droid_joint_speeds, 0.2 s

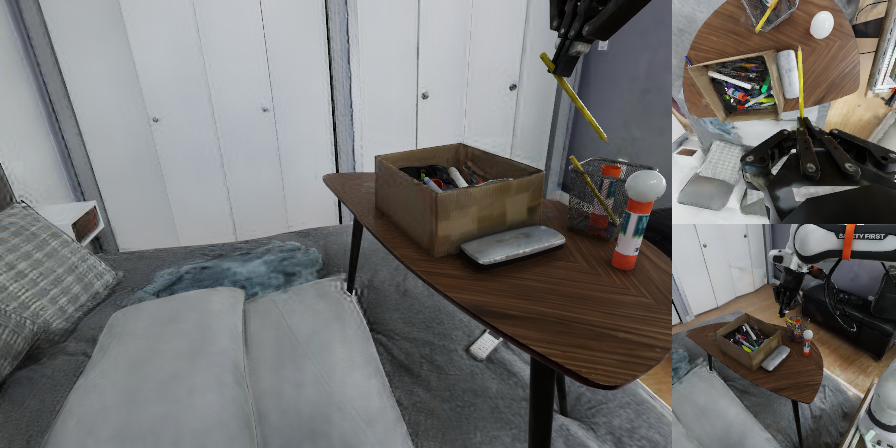R joints -9 -33 9 -129 18 106 -86, 430 70 277, 16 21 -96, -98 15 -12, 6. Camera 35 478 319, 87 -26 -42, -31 -95 -5

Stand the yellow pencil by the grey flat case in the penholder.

[-0.09, 0.43, -0.68, 0.41, 0.61, -0.30, -0.36, 1.00]
